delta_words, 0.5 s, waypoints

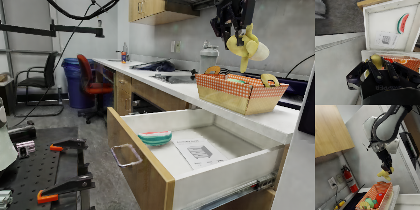R 208 -32 536, 22 96 -20, -38 27 89, 37. Camera 177, 2 28 96, 100 -6 0

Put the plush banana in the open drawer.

R left 67 down 35 near 55 tipaway 7 ccw 2 tipleft 5 close 36
